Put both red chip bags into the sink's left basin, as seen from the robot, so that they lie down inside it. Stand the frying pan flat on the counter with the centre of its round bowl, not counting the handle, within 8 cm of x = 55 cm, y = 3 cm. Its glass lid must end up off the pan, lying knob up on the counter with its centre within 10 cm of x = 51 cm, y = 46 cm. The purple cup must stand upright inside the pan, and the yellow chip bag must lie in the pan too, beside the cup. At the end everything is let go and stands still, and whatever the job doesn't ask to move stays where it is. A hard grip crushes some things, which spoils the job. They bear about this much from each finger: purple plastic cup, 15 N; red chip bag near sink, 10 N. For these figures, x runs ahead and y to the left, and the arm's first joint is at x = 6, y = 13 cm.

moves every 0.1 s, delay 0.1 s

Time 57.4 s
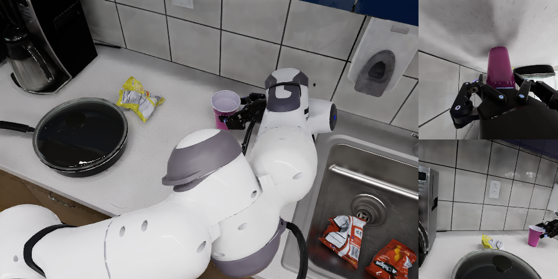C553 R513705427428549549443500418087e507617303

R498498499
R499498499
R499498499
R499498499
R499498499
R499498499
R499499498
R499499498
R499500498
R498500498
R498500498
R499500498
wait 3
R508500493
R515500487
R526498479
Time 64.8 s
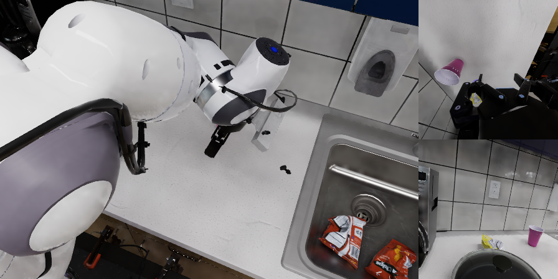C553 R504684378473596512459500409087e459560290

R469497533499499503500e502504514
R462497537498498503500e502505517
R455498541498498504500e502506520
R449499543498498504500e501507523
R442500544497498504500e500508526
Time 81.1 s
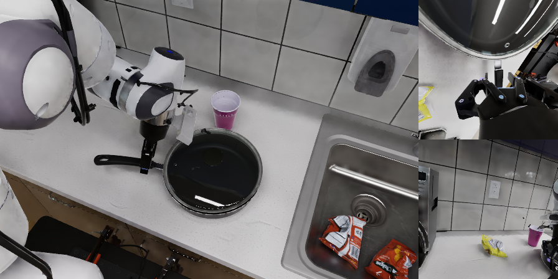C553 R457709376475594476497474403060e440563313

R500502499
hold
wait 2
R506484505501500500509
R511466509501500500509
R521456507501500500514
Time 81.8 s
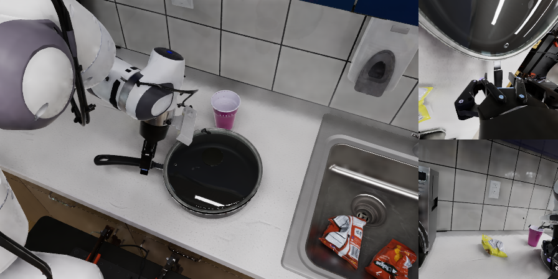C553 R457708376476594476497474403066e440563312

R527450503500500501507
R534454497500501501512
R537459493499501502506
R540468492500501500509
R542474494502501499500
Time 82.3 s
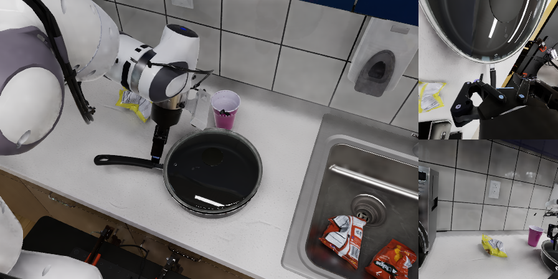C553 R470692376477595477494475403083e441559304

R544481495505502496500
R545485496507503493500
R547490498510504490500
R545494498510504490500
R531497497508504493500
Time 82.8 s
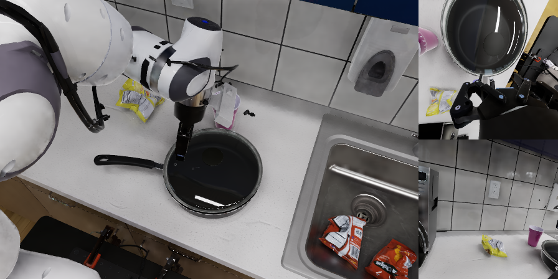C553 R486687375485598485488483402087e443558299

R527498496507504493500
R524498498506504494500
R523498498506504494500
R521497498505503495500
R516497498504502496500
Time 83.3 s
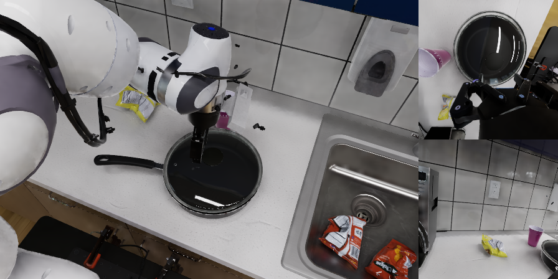C553 R496687374494600493482492402087e444557296

R513498498503502497500
R511498498503502497500
R512498498503502497500
R512498497503502498500
R512498497503502498500
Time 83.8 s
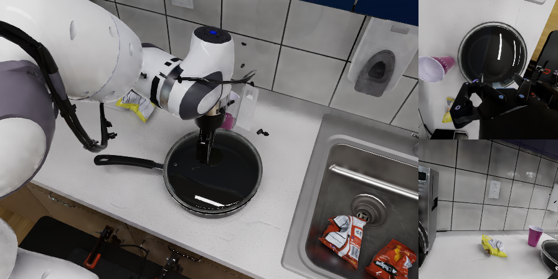C553 R501687374498600496480496402087e444557295

R512498497503502498500
R509498498
R506498498
R504498498
R503498498
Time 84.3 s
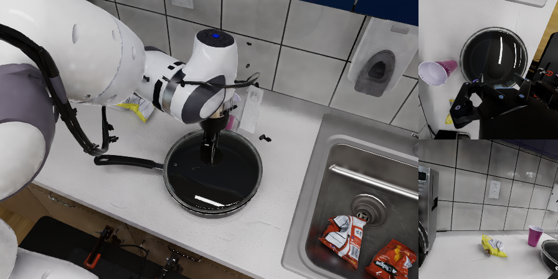C553 R503687374500600499478499402087e444557295

R503498498
R502498498
R501498498
hold
hold
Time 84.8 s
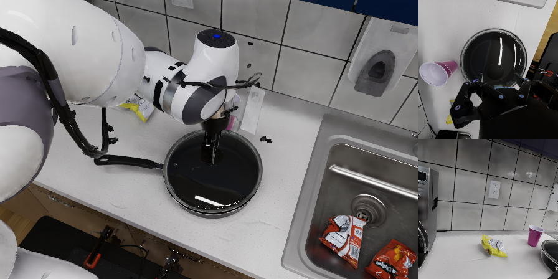C553 R504687373500600499478499402087e444557294

hold
hold
hold
R500511502
R500520504
R500522504
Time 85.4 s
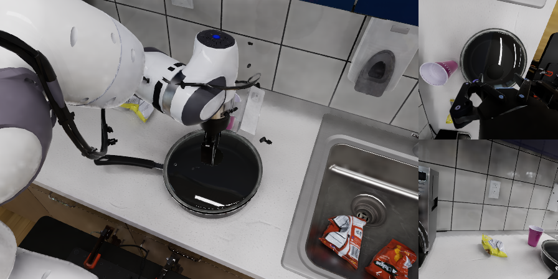C553 R504687373501600500478500402087e444557294

R500525505
R500525506
R499523507
R498519507
R498517507
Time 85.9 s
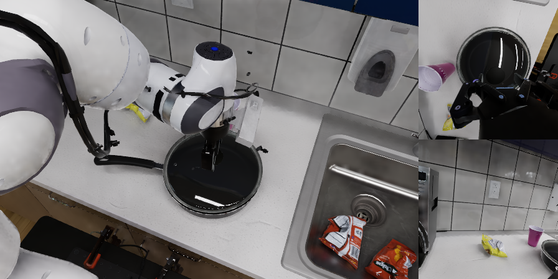C553 R504694373502600499477499403087e445558298

R498515507
R498515506
R498516506
R498516506
R498514506
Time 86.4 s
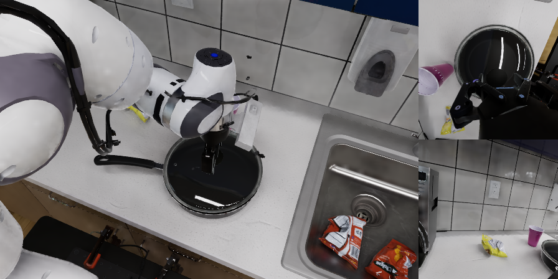C553 R504698373501600499477499403087e446559301

R498511505500499501460
R498508505500499501460
R498506505500499501460
R498505505500499501460
R498506504500499502460
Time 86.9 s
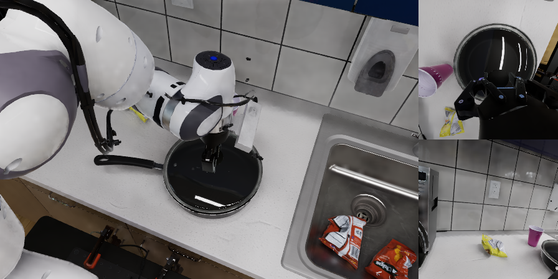C553 R504699373502600499477500403061e446560303

R497506502499499502460
R497506502499499502460
R498506502499499501460
R498506502
R498506502
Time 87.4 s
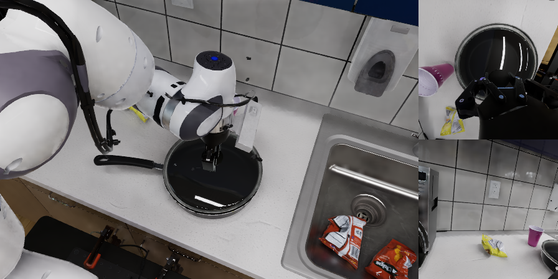C553 R504699374501600500478500403059e446559302

R498506502
R498506502
R498506502
R498506502
R498506502
R498506502
R498506502
R498506502
R498506502
R498506502
R498506502
R498506502
R498506502
R498506502
R498506502
R498500502
R498494502
R498483502
R498472502
R498455502
R499439502
R500444503
R501454502
R501469500
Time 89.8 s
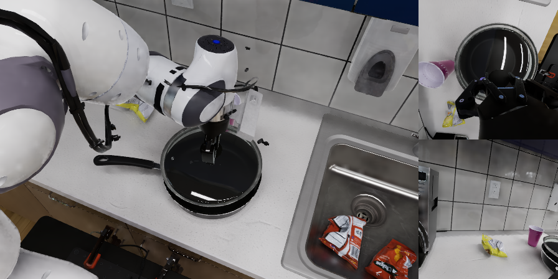C553 R503690374500600498480498402059e445558298

R502479498
R503484498
R503485499
R502485500
R501487501
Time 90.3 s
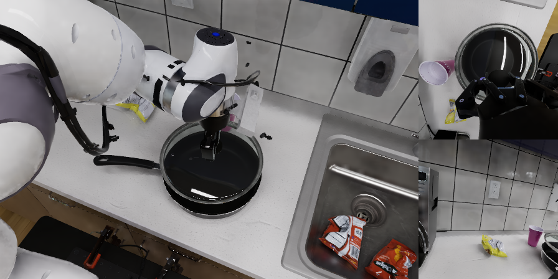C553 R504686374500600498479498402059e444557294

R500491501
R500496501
hold
R501503501
R501503501
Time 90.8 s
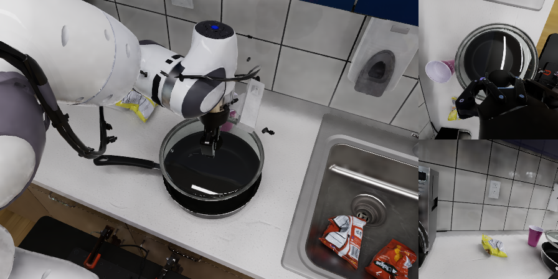C553 R504683374501600499478499402059e443556291

R501503501
R501503501
R501503500
R501503501
R501502501
R501501501
R502500502
R502499502
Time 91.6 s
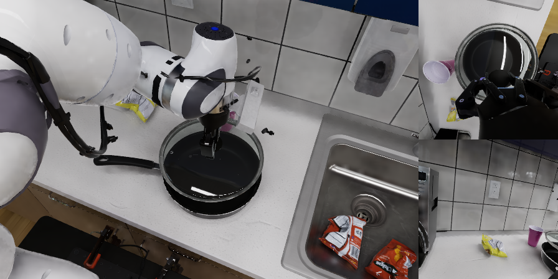C553 R504683374501600499478499402059e443556292

R501499502
hold
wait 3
R487500504
R474500508
R461500512
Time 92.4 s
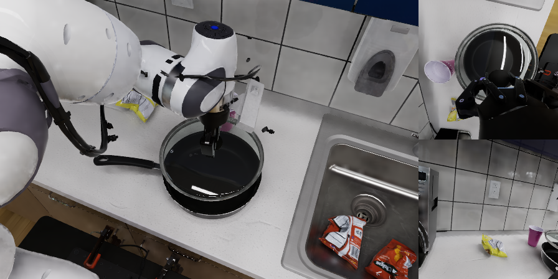C553 R503683375501600499478499402059e443556292

R453500512
R450500510
R450499508
R451497507
R452496506
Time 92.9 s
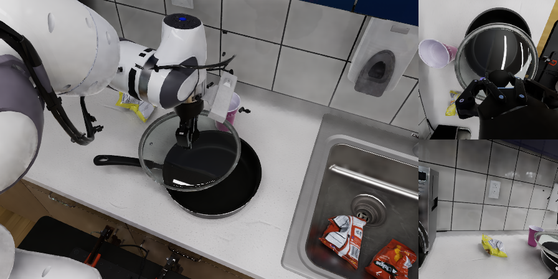C553 R487684382501600497479498402059e441556293

R453495506
R453496506
R453496506
R453497506
R454497506
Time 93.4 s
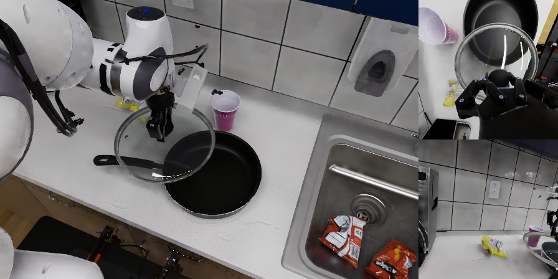C553 R470684388501600497479498402059e438556293

R454497506
R454497506
R454497507
R454497508
R455497509
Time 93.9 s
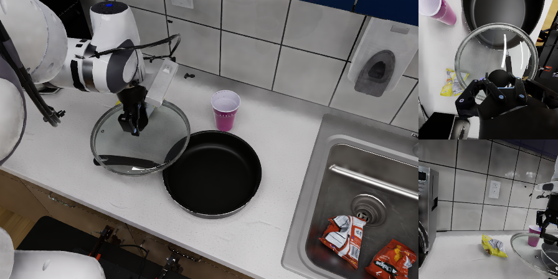C553 R453684392501600498479498402059e435556294

R455498510
R455498512
R455500513
R454501514
R454502515500503502490
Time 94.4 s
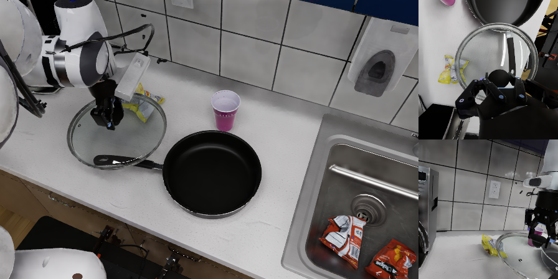C553 R436683397502600499480500402059e432556295

R454502515499504502490
R453502514499505502490
R453502514499505502490
R452502513499505502490
R452502513498505502490
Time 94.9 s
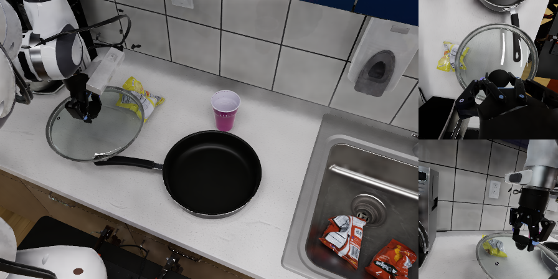C553 R418683403502600501476501403059e429558301

R453501512498505502490
R453501512498505501490
R453503512497505501490
R453504512497504501490
R463517509497504501490
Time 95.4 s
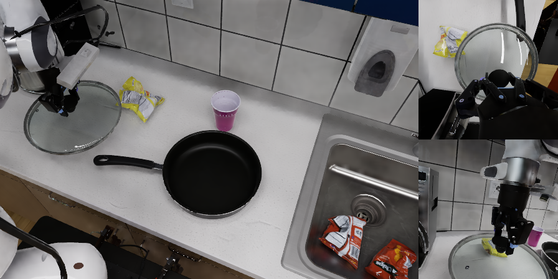C553 R402683408501600501473501404059e425560306

R473530507498503501490
R485542503498502500490
R492549503
R497537502
R498534502
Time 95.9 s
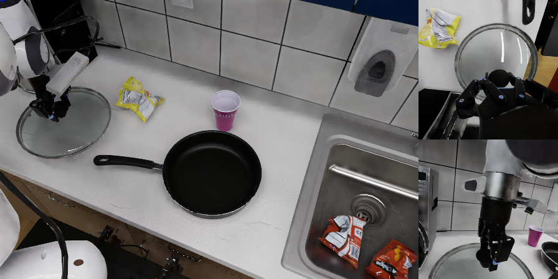C553 R394694411501600499471500404059e422564315

R498529502
R498526502
R498520501
R499518500
R499516500
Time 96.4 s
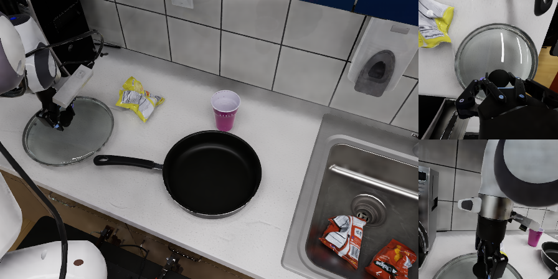C553 R393704411500600499471499404059e420568321

R499515499
R499514499
R500510499
R500510499
R501510499
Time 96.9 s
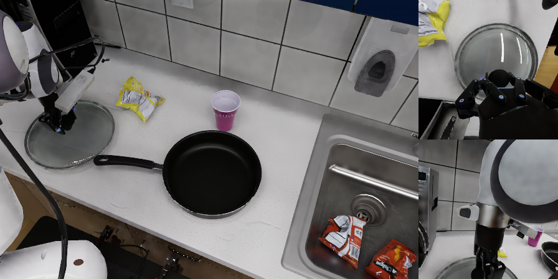C553 R393708412500600499471499404059e419570324

R501511498
R501511498
R501509498
R501506498
R501504498500501500529
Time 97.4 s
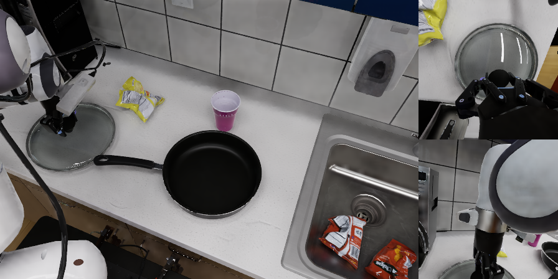C553 R393711412500600499471499404059e419571325

R501502498500501500529
R501502498500501500529
R502503495499500500521
R503504493499500500511
R503505493
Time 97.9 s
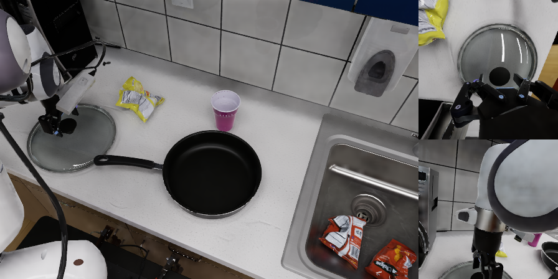C553 R392711413500600500470500405086e419571325

R503504493
R502503495
R501501498
hold
hold
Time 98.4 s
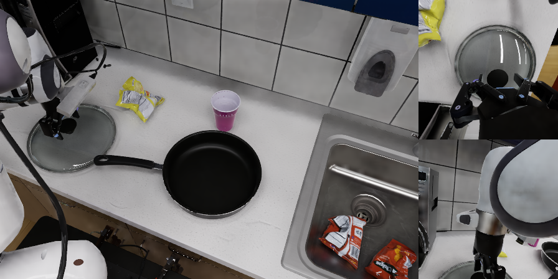C553 R393712411500600499470499405087e419571325

hold
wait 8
R500481499
R501461500
R510454506
R518453511
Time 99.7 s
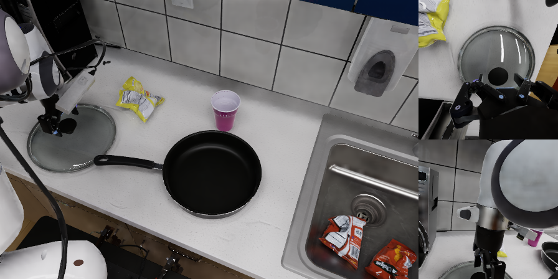C553 R393707412500600500470500405087e420570324

R528468518
R534483524
R537496529
R536502532497500500500
R534505534497500500500
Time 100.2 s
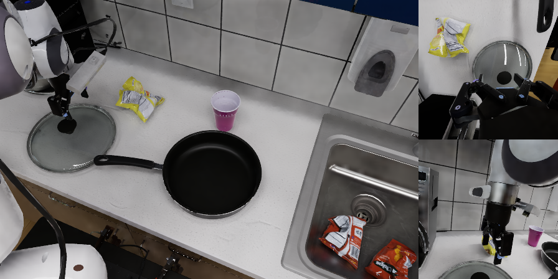C553 R405695418501600502469502405087e424566319

R533507536497500500500
R532508537497499501500
R532508538497499501500
R532507538497499501500
R532507538497499501500
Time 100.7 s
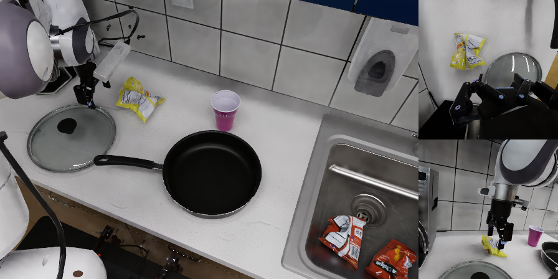C553 R421695430502600501469502405087e428570326

R532507538497499501500
R530508537497500502500
R521508529498500502500
R517508526
R513508523498499501500
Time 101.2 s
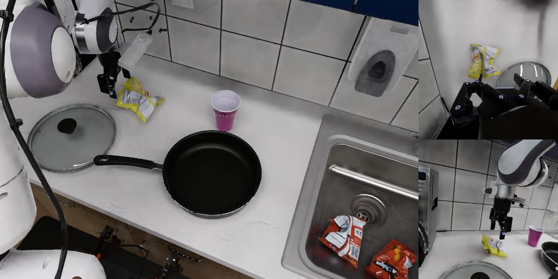C553 R434695439502600501468502405087e431575332

R512507522497499501500
R511507520497499501500
R508508516497499501500
R506508514498499502500
R504508513498499502500
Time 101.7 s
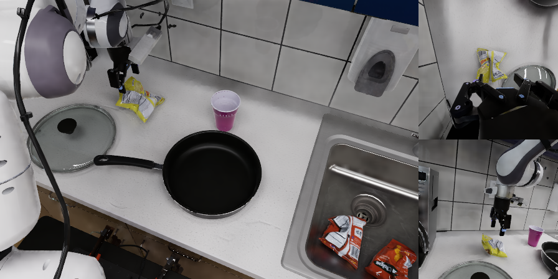C553 R439695444502600501468501405087e433578335

R504508512498499502500
R504507512498499501500
R504507511497499501500
R503507511497499501500
R501508509498499501500
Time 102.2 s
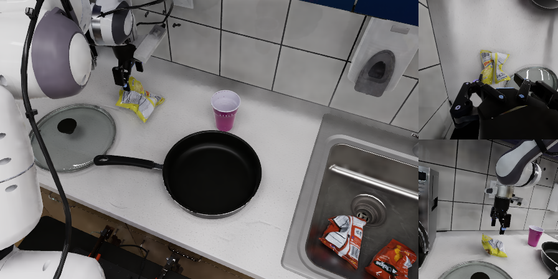C553 R442695446502600501468501405087e434580336

R500508508
R498508506
R498508505
R498507505498499502500
R498507505498499502500
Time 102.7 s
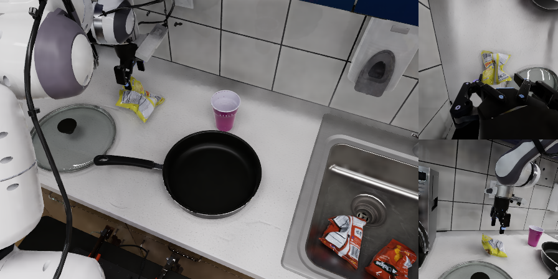C553 R442695447501600501468501405087e434581338

R498507504
R498505503
R498503502
hold
hold
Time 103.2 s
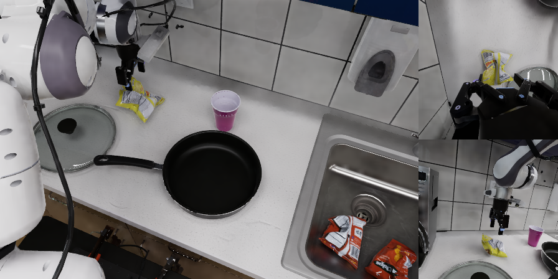C553 R442697448500600499469499405087e434583339

R499498499
R500498498
R500499498
R500499498
R500499498
R500499498
R500499498
R500499498
R501509497500502500500
R501520497500503500500
R501530497500504500500
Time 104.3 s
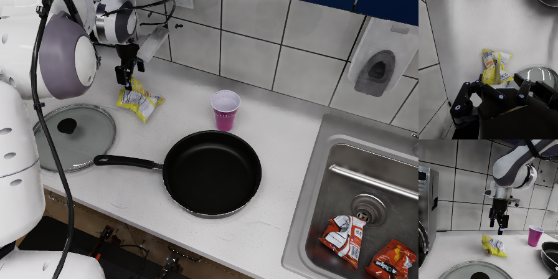C553 R442698448500600499469499405087e434584340

R501536500501504499500
R501530503501504499500
R500528505502503499500
R500524506502503499500
R500521506503503499500
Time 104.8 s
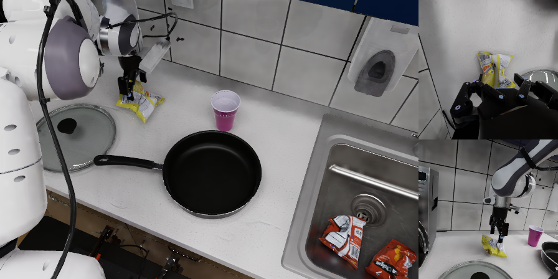C553 R442707446500600497467497406087e434586342

R500518506502503499500
R499516506502502500500
R499515506502502500500
R499514507503502500500
R500515507503502499500
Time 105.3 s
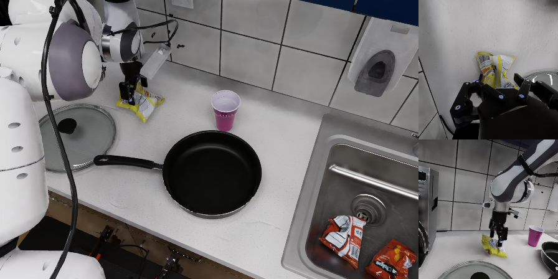C553 R442712446500600497467497406087e434589344

R500515507502502499500
R499513506
R500510506502502500460
R500507508503502500460
R500505508503502500460
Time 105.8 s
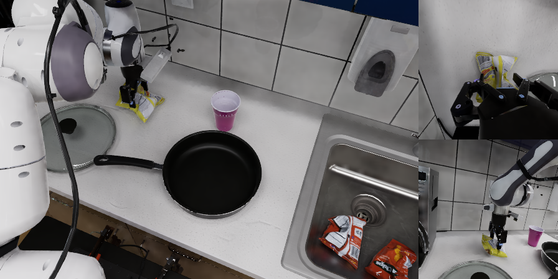C553 R442715446500600497467497406078e434590345

R500505507502502499460
R500505507502502499460
R500505506502501499460
R500504505501501499460
R500505503501500500461
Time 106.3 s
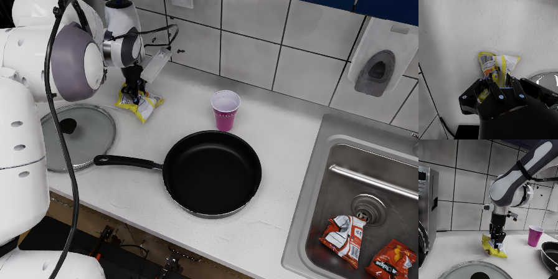C553 R442715447500600498466498406039e434590345

R500505502500500500461
R500505502500500500461
R500504501
R500504501
R500503500
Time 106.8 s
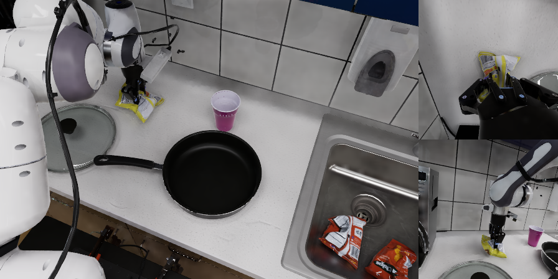C553 R442716448500600499465499406039e434591345

hold
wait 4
R500490500
R500482500
R501465498
R502449496
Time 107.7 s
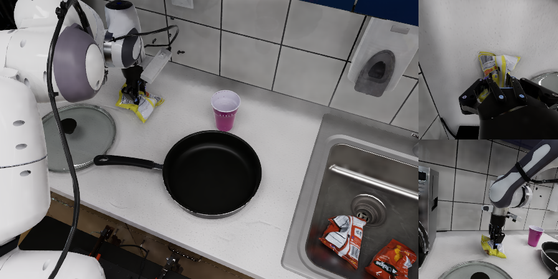C553 R442715449500600499465499406039e434590345

R506440489
R509436480
R513440473
R516446466
R513461468
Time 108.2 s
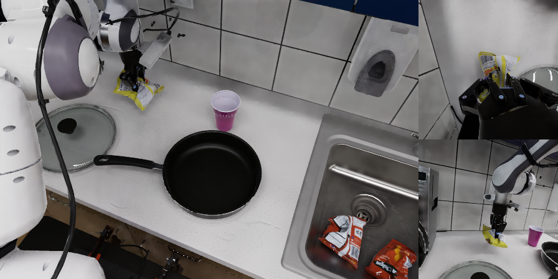C553 R444701449500600501464501407039e434585341

R508473472
R504481477497498500490
R503486480498498499490
R503486482498498499490
R502486486
